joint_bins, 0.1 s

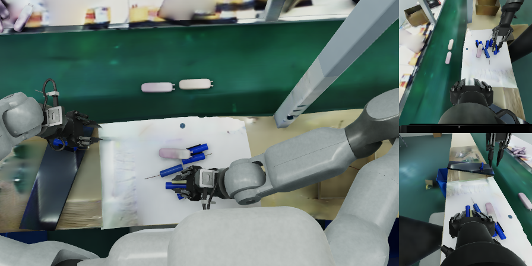R joints 7 54 -98 121 62 -23 19, 199 74 38, 4 58 -81, 100 -8 -1, 25. L joints 124 24 -52 -105 -42 6 33, 343 271 101, 4 -43 -90, -100 -9 1, 35. Camera 113 7 1321, 18 -1 -98, -4 -100 0

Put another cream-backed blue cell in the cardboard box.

134 120 127 137 127 126 126 0 128 128 128 128 128 128 128 97
